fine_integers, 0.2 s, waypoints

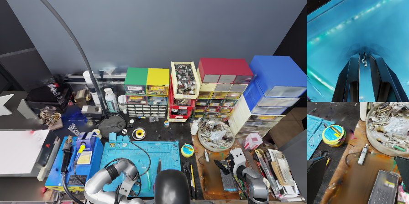R 228 -273 163, 73 34 -58, 38 -92 -7, 82. L 157 170 12, -1 1 -100, 45 89 1, 11. Camera -74 66 935, 65 0 -76, 1 -100 0
22761,-27340,16300,-25622,-4509,-12867,8180,15719,17026,1233,-7242,-30488,-159,1134

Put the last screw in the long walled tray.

22758,-27321,16304,-25617,-4523,-12863,8180,15738,17004,1233,-7264,-30518,-195,1152
